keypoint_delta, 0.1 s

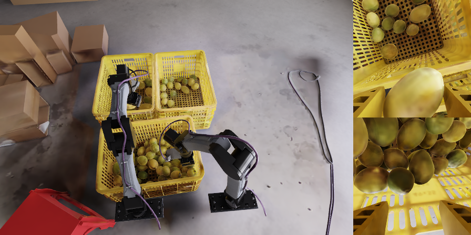R 41 953 372, 11 98 15, -16 -14 98, 56. L -254 817 620, -9 95 29, 96 15 -22, 62. Camera 1158, -1 84 54, 100 1 0

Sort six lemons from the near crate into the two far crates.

R503523494502498500500503491 L498498502475495508520501499
